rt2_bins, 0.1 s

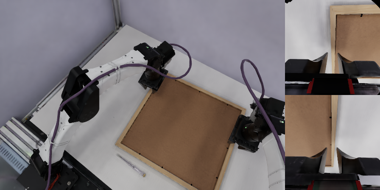R 463 -210 64, 25 2 -97, 8 -100 0, 37. L 485 189 45, 26 2 -97, 7 -100 0, 39. Camera 137 -6 756, 37 26 -89, 57 -82 0

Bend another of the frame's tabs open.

0 136 129 127 129 121 128 146 128 128 128 128 128 128 139
